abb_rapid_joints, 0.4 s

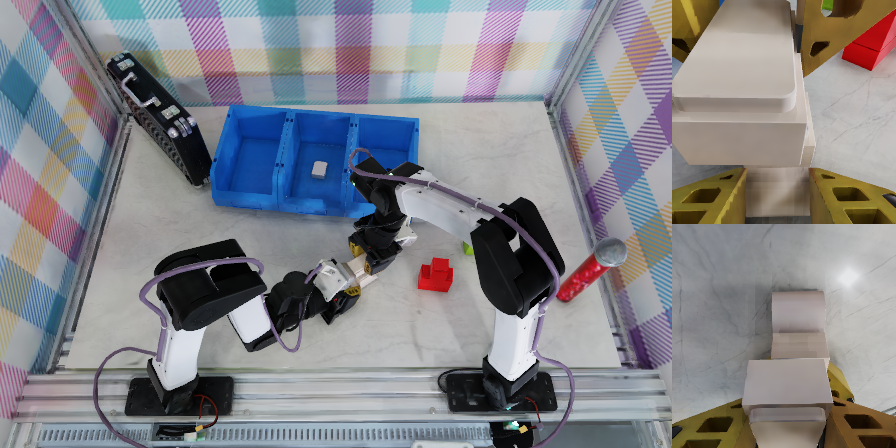R joints 35 107 78 -58 -21 93, 250 -53 71, -19 31 -93, -84 -55 -1, 31. L joints -56 115 22 70 0 0, 224 -28 17, 51 -77 -39, -83 -55 0, 31. Camera -165 -12 950, 50 1 -87, -1 -100 -2
T_ROB_R: MoveAbsJ [35.5,107.4,77.7,-58.3,-20.9,92.6], vmax, fine, tool0;
T_ROB_R: g_MoveTo 31.0;
T_ROB_L: MoveAbsJ [-55.8,114.8,21.8,70.4,0.4,0.2], vmax, fine, tool0;
T_ROB_L: g_MoveTo 30.9;

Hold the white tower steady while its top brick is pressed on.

T_ROB_R: MoveAbsJ [36.0,107.6,76.7,-58.1,-20.2,92.6], vmax, fine, tool0;
T_ROB_R: g_MoveTo 0.0;
T_ROB_L: MoveAbsJ [-55.8,114.7,21.8,70.3,0.4,0.2], vmax, fine, tool0;
T_ROB_L: g_MoveTo 0.0;
